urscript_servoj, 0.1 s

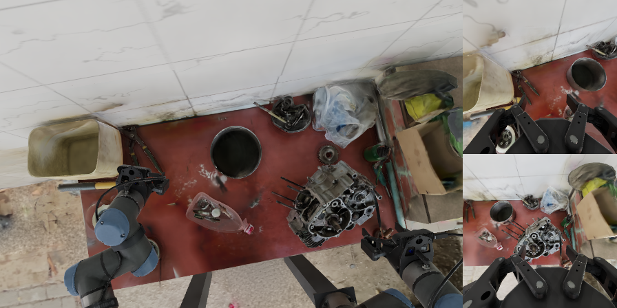R joints -73 -54 -113 -77 82 16, 372 -364 419, 47 1 -88, -1 -100 -1, 88. L joints -76 -95 -101 -50 75 28, 643 266 294, 45 -15 -88, -30 -95 0, 87. Camera 564 18 1343, 9 -2 -100, -18 -98 0
servoj([-1.2655, -0.9392, -1.9643, -1.3355, 1.4381, 0.2729]) # right
rq_move(0) # right
servoj([-1.3198, -1.6628, -1.7555, -0.8691, 1.3150, 0.4946]) # left
rq_move(2) # left

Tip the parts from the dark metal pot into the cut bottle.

servoj([-1.3073, -1.6485, -1.7607, -0.8833, 1.3127, 0.4958]) # left
rq_move(1) # left
